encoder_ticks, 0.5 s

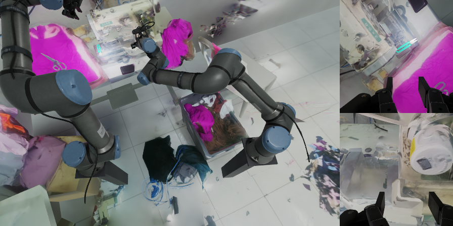R joints -34 -149 -53 -21 63 23, 751 184 132, 74 27 -62, 35 -94 0, 60. L joints -80 -101 -67 -85 89 -242, 652 445 439, 30 3 -95, -90 33 -27, 36. Camera -254 24 1093, 44 -1 -90, -7 -100 -2
1660,348,1441,1810,2761,2310,60,1134,904,1285,1082,3057,-711,36

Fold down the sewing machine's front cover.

1660,348,1443,1804,2762,2311,4,1134,904,1285,1082,3057,-711,36
